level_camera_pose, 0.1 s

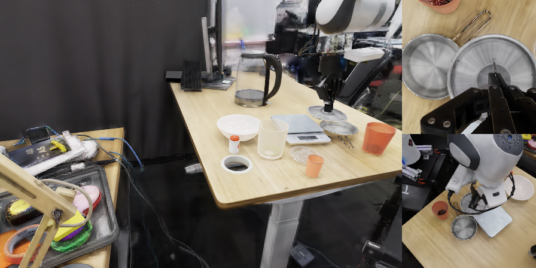R 407 292 692, 6 98 -16, -84 -3 -53, 4. Camera 411, -1 48 88, 100 2 0
R602573423506598484416497447004

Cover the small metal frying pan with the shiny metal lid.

R609578432510598486422499437000
